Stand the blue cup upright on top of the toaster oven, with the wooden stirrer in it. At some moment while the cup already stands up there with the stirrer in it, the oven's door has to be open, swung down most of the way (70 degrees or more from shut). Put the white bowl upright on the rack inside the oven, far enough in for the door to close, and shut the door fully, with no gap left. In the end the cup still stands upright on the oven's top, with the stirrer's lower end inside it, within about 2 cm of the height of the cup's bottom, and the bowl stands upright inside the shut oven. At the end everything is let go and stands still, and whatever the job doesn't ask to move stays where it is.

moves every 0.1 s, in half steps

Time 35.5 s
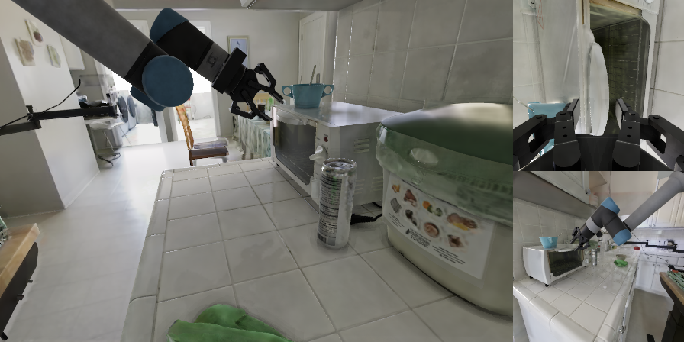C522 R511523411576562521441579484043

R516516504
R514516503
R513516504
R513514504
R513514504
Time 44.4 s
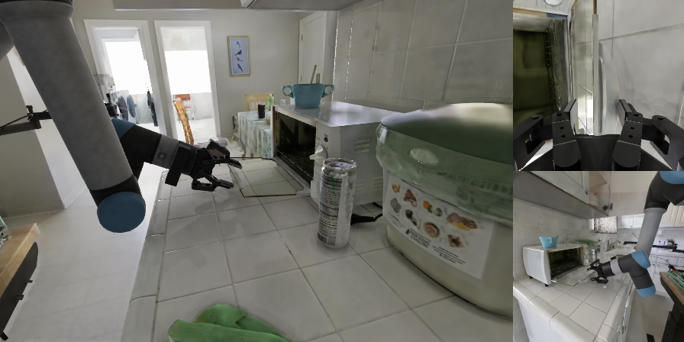C522 R483564403585546523455589487048

R483508497
R483506497
R483504497
R484504499
R484504499
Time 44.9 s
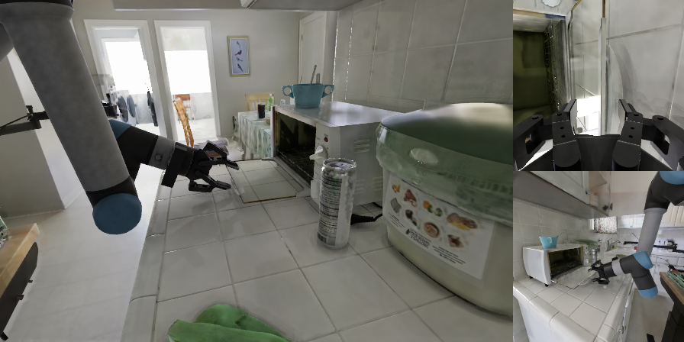C522 R482564402585546523455589487048

R487504499
R487502499
R487502499
R489502500
R489502500
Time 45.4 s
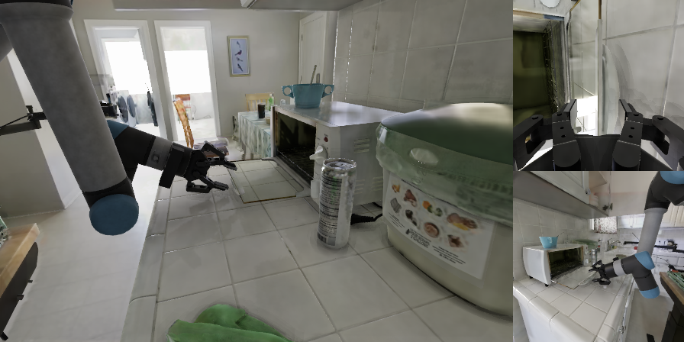C522 R480564402585547523455588487048

R489500500
R489500500
R487500499
R487500499
R490500499
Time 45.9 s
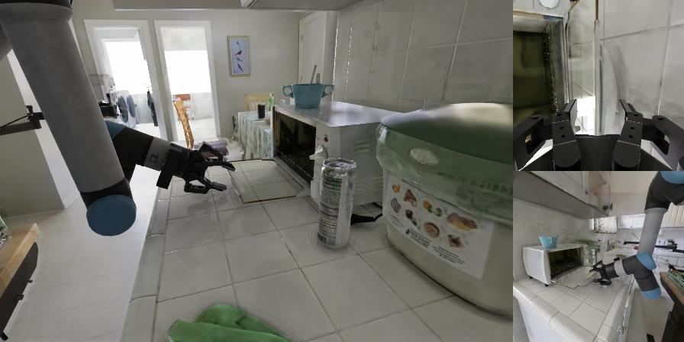C522 R479564402585547523455588487048

R492498500
R493498502
R496498501
R496498501
hold
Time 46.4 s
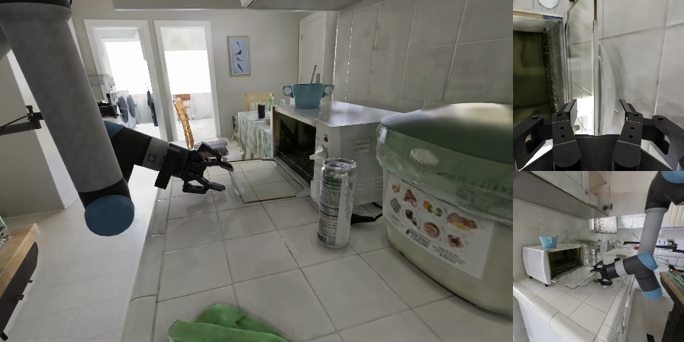C522 R478564402585547523455588487048

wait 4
R498492493499502501500
R493482487496502501500
R490474482494504503500
R487468476494504503500
R486466475494504503500
R488472478494504503500
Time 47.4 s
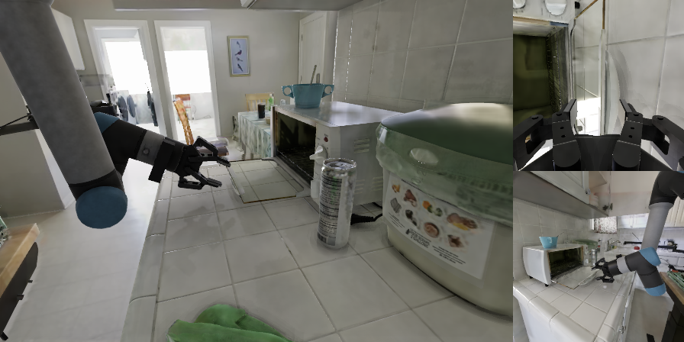C522 R476560399585548521454588486048

R494478472492504503500
R498484465490506504500
R502488458487508504500
R504490453486510506500
R505492449485510507500
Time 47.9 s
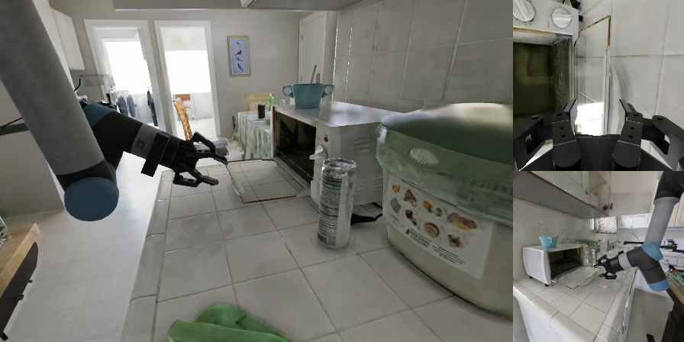C522 R475557394585550516452586484048

R506492448485510507500
R505492449485510507500
R506492448483510506500
R506492448483510506500
R505492446483510506500
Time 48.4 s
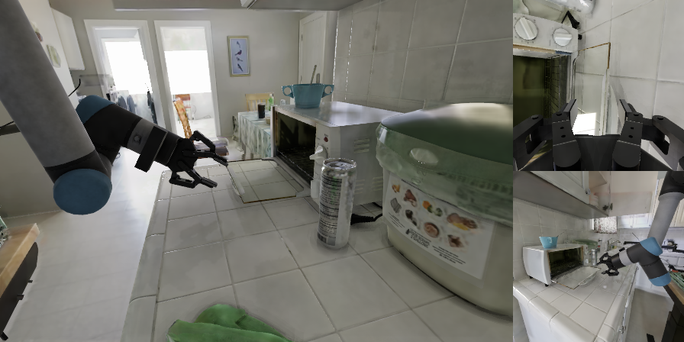C522 R476556387584554507448583479048

R505492446483510506500
R505492446485510507500
R505492446485510507500
R505492446485510507500
R505494458487508504500
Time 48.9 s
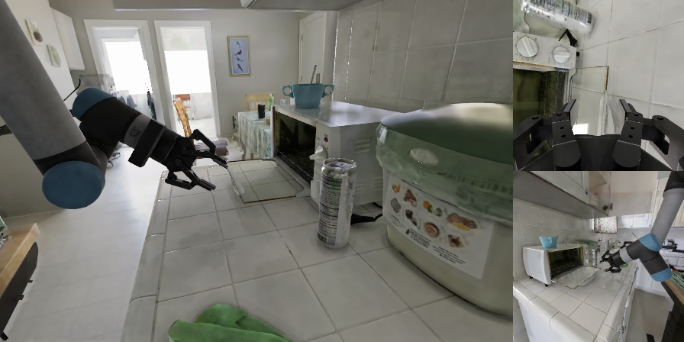C522 R477554380583556500445580476048

R505494458487508504495
R505494458486508506495
R505494455486510506495
R505494449485510507490
R505494449485510507500
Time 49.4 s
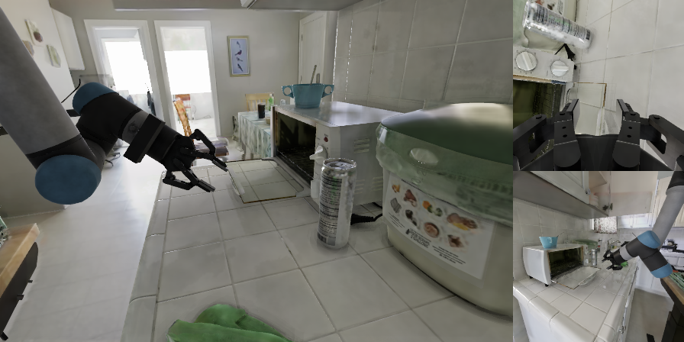C522 R477553373581558491442577473043

R505494446485510507500
R505492446485510507500
R505494458487508504504
R505494458487508504500
R504494456486508506500
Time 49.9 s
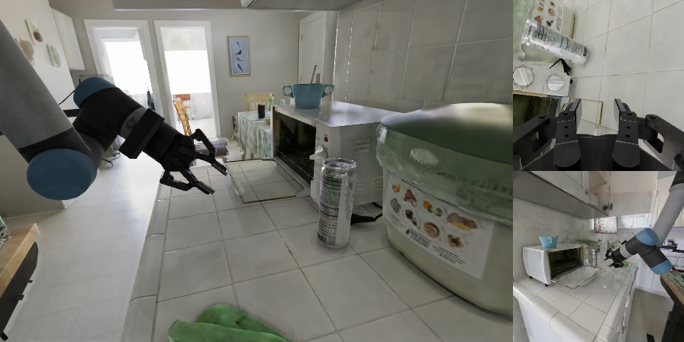C522 R478552367579560484439573470038

R504494453486510506500
R504494450485510507500
R504492448485510507500
R505492446485510507500
R505492446485510507500
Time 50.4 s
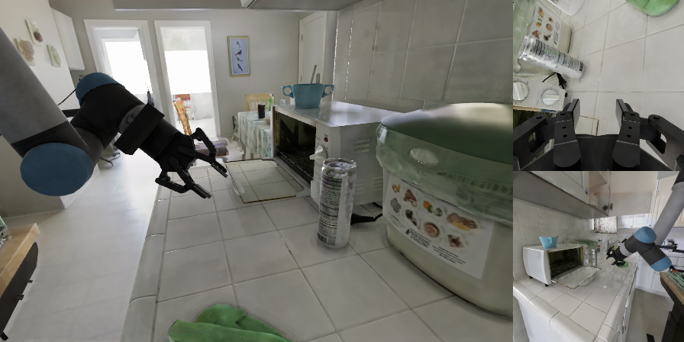C522 R478550360576560475435569468043

R505494458487508504500
R504494459486508506500
R504494456486508506500
R504492453486508506500
R506492450486510506500
